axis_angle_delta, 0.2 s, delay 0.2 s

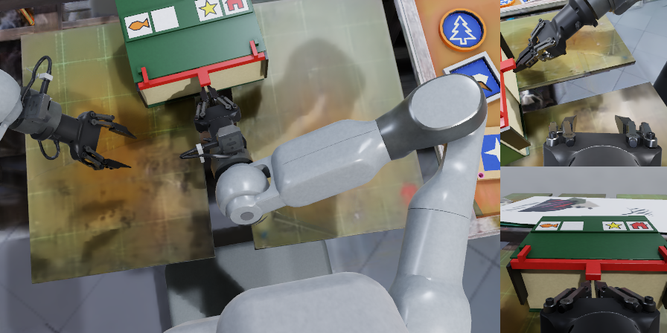R 544 20 135, 87 13 -47, 14 -99 -1, 9. L 426 190 159, -20 -61 -76, -95 31 0, 60. Camera 112 5 1153, 24 -4 -97, -18 -98 0

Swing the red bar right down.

right position: -0.1 -0.2 -0.9; rotation: -0.78 -0.28 -0.56 0.4; gripper: 0.8
left position: 0.0 0.0 0.0; rotation: 0.45 -0.87 0.18 0.1; gripper: 6.0
